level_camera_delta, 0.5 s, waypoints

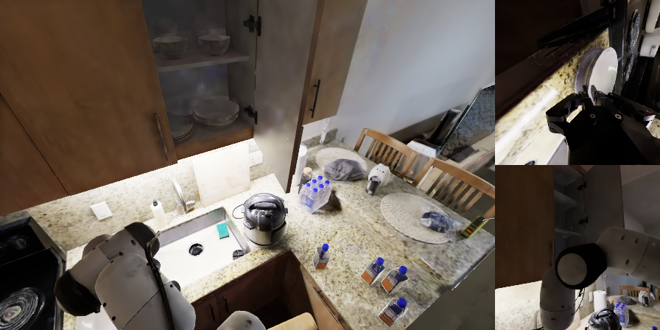R -506 1135 379, -71 71 1, -71 -71 1, 16. Camera 1199, 0 62 78, 100 -1 0

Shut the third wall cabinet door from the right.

R531470503500500500509
